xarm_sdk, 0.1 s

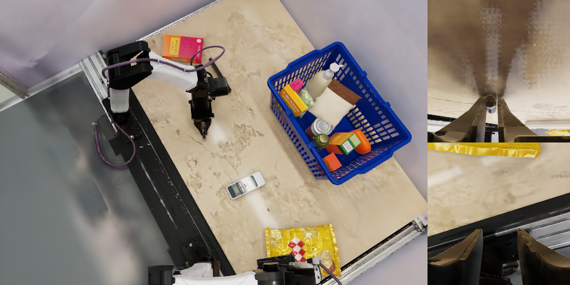R 169 -392 165, 23 -9 -97, -34 -94 1, 33. L 239 110 11, -16 -33 -93, 91 -41 -1, 9. Camera 104 -206 1184, 12 21 -97, 86 -51 -1
right.set_servo_cartesian([169.0, -392.3, 164.7, 179.7, -14.5, -19.9])
right.set_gripper_position(318)
left.set_servo_cartesian([238.5, 110.0, 11.1, -179.4, 21.7, 65.9])
left.set_gripper_position(90)

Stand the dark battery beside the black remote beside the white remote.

right.set_servo_cartesian([169.2, -392.4, 164.6, 179.7, -14.5, -19.9])
right.set_gripper_position(327)
left.set_servo_cartesian([238.4, 110.1, 15.1, -179.3, 21.7, 66.5])
left.set_gripper_position(0)
